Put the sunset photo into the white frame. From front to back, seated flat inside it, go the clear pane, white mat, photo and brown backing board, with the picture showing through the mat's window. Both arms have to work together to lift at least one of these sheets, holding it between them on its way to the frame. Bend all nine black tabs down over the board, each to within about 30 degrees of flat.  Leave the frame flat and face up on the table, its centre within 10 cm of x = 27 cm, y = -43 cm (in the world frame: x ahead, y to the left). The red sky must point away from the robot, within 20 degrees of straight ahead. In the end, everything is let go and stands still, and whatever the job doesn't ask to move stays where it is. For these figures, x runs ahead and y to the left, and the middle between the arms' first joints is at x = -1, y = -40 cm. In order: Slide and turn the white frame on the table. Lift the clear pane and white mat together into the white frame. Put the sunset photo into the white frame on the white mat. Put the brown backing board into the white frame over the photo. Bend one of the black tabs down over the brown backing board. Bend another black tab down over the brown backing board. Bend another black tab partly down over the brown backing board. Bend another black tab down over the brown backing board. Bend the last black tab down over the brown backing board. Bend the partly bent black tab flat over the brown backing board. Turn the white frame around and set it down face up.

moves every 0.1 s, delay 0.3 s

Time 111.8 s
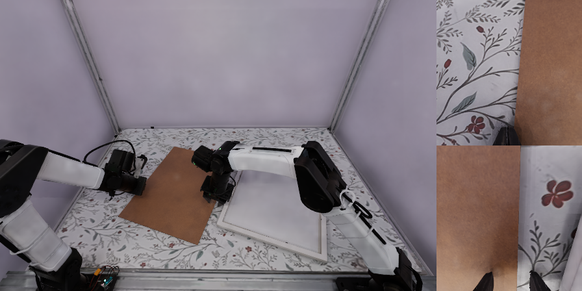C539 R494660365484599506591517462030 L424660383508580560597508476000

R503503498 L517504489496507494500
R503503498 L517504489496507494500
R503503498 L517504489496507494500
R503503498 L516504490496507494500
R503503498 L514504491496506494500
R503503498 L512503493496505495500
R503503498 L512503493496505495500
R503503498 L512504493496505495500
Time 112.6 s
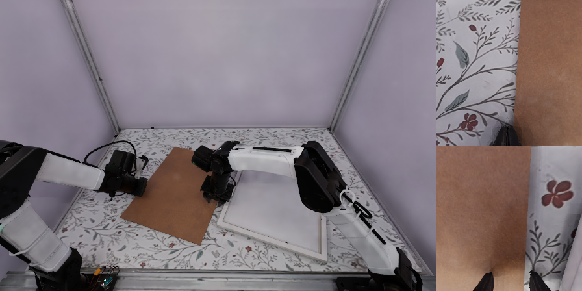C539 R494660365484599506591517462030 L425660382510580559596508474000

R503503498 L512503493496505495500
R503503498 L512503493496505495500
R503503498 L512504493496505495500
R503503498 L512504493496505495500
R503503498 L512503493496505495500
R503503498 L512503493496505495500
R503503498 L512504493496505495500
R503503498 L512503493496505495500
R503503498 L513503492496505495500
R503503498 L515503492496505495500
R503503498 L516504491496505495500
R503503498 L514504492496505495500
R503503498 L512505493496504496500
R502503498 L510506494497505496500
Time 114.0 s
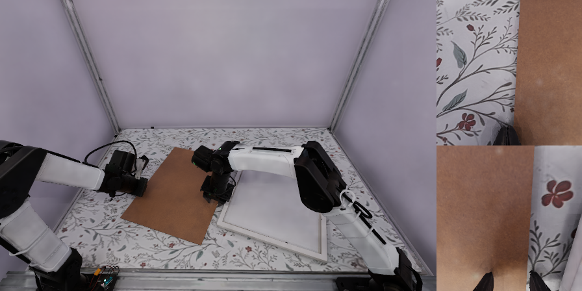C539 R494660365484599506591517462030 L426660382510580559596507473000

R501503499 L509508494497505496500
R499503499 L509509494496505496500
R497503500 L508509495496505496500
R494502501 L508509494496505496500
R491502502 L508509494496505496500
R490502503 L508509494496505496500
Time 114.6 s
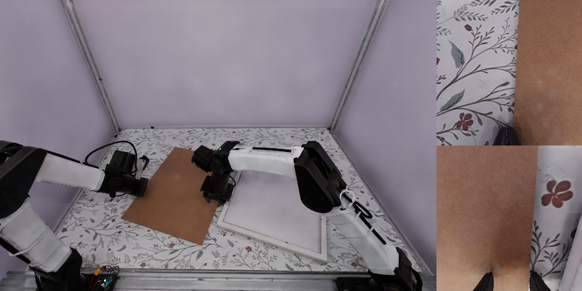C539 R494660365484599506591517462030 L426660382511580559596507473000

R489502503 L508509494496504496500
R488502503 L508509495496505496500
R487501503 L508509494496505496500
R487501503501499503500 L508509495496505496500
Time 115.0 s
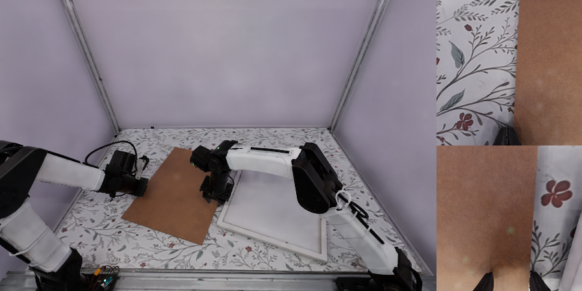C539 R494660365487599505591514462030 L426660382511580559596507473000

R487501503501499503500 L508509494496505496500
R487501503501499504500 L508509494496505496500
R487501503501499504500 L508509495496504496500
R487501503501499504500 L508509495496504496500
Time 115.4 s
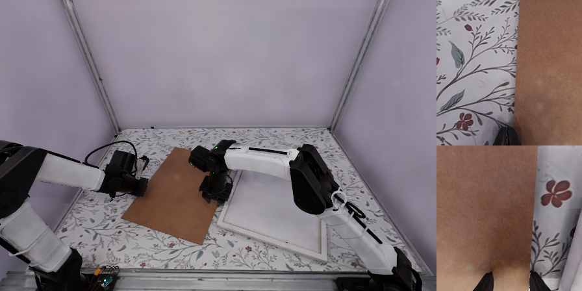C539 R494660365489599504592512462030 L426660382511580559596507473000

R487501503501499504500 L508509494496505496500
R488501503501499505500 L508509495496505496500
R488501504502499505500 L508509495496505496500
R488501504502499505500 L508509494496505496500
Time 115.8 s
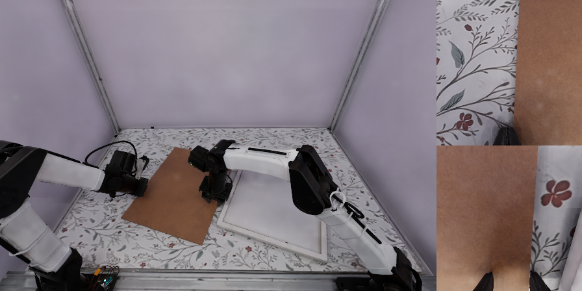C539 R494660365490599504592511462030 L426660382511580559596507473000

R488501504502500505500 L508509494496505496500
R488501504502499505500 L508509494496505496500
R488501504502499505500 L508509495496504496500
R488501504502499505500 L508509494496505496500
R488500504502499505500 L508509494496505496500
R487499504502499505500 L508509494496505496500
R487498504502499506500 L508509494496505496500
R486497504502499506500 L508509495496504496500
R486495505502499506500 L508509495496504496500
R485493505503499506500 L508509494496505496500
R485491505503499507500 L508509494496505496500
R485489506503499507500 L508509495496505496500
R484486506503499508500 L508509495496504496500
R484484506504500508500 L508509495496505496500
R485480506504500508500 L508509494496505496500
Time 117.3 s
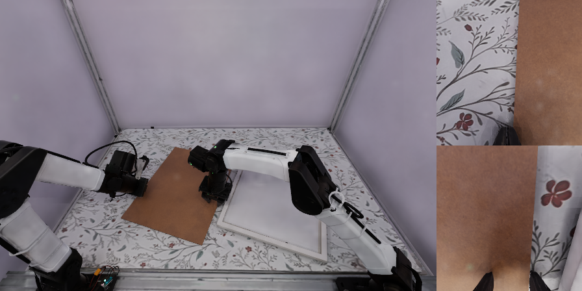C539 R494660365490599504592510462030 L426660382511580559596507473000

R485476506504500508500 L508509494496505496500
R485472505504499508500 L508509494496505496500
R485468505503499508500 L508509495496505496500
R485467505503499508500 L508509494496505496500
R486467505504499508500 L508509494496504496500
R486471505504499508500 L508509494496505496500
R486473505504499509500 L508509494496504496500
R486473505504499509500 L508509494496505496500
R486473505504499509500 L508509494496505496500
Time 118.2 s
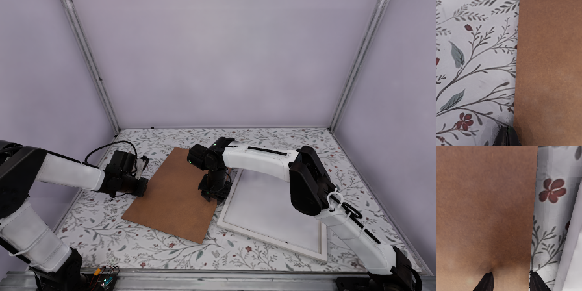C539 R494658365491600504592510462030 L426660382511580559596507473000

R486473505504499509500 L508509494496505496500
R486473505504499509500 L508509495496505496500
R486474505504499508500 L508509495496505496500
R486474505504499508500 L508509494496504496500
R486475505504499508500 L508509495496505496500
R487480505504500508500 L508509494496505496500
R487484505503500508500 L508509494496505496500
R488489505503500507500 L509509494496505496500
R489496504502500505500 L509509494496505496500
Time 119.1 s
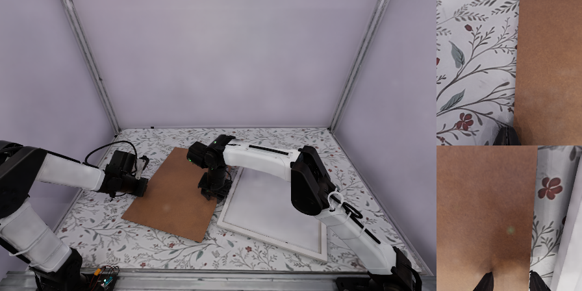C539 R494656365490599504592510462030 L426660382511580559596507474000

R490502504501500504500 L510509494496505496500
R490505504501500503500 L510509494496505496500
R490504504501500503500 L510509494496505496500
R490504503501500503500 L510509494496505496500
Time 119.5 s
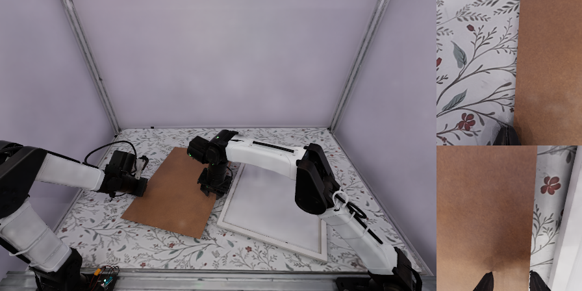C539 R493651365487599506591514462030 L426660382510580560596507474000

R492506503 L511509493496506495500
R493508502 L512509493495506495500
R493508502 L512509493495506495500
R493508502 L512509493495506495500
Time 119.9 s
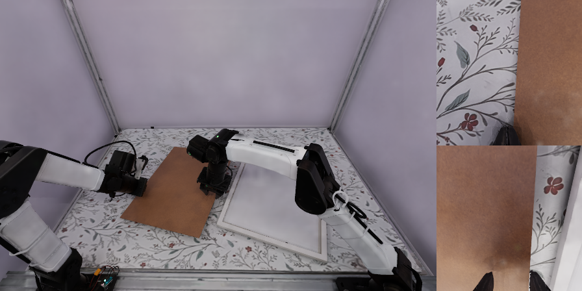C539 R492650365486599507591515462030 L425660382509579560596508475000

R493508502 L512509493495506495500
R493508502 L512509493495506495500
R492508500 L512509493495506495500
R492508499500501502500 L512509493495506495500
R490508495500503502500 L512509493495506495500
R489508491500505502500 L512509493495506495500
R488508487500506502500 L513509492495506495500
R489508485500507502500 L514509492495507495500
R490506484500507501500 L516509492495508494500
R490503484500508501500 L517509491495508494500
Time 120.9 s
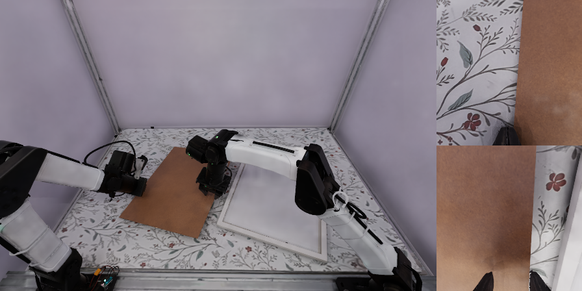C539 R491650364486599507590516460030 L424660383508579560597509476000

R491502486501508501500 L518509491495508493500
R492502486501508501500 L519509491495509493500
R493502487501508501500 L520509491494509492500
R505506484498509495500 L519509491495509493500
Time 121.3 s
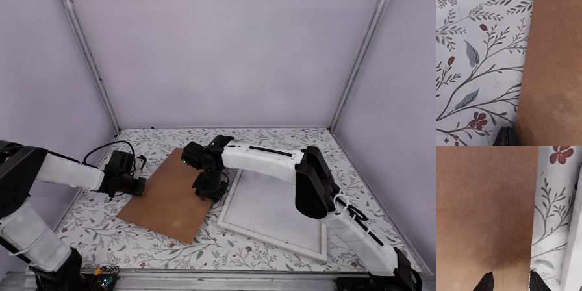C539 R488651360486599508588516455030 L423660383506579561597510478000

R526518483495511487500 L516509491495507494500
R536526485493511482500 L515510491495507495500
R539528487493510480500 L515509491495507495500
R541528486493509479500 L514509491495507495500
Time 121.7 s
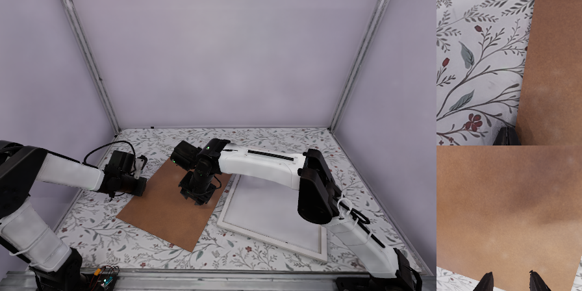C539 R475645357469594514582534454030 L424660383509579561597508476000

R541528486494508479500 L514509491495507495500
R541528486494508479500 L514509491495507495500
R541528488495508479500 L514509491495507495500
R542528490495508478500 L514509491495507495500
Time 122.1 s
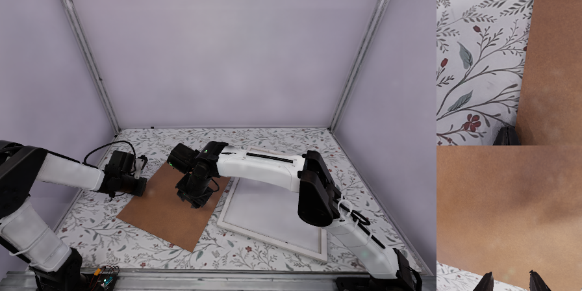C539 R473645354467593514578535449030 L425660383509579561597508476000

R544528493495507478500 L514509491495507495500
R545528496496506478500 L514509491495507495500
R546528497496505478500 L514509491495507495500
R546528497496505477500 L514509491495507495500
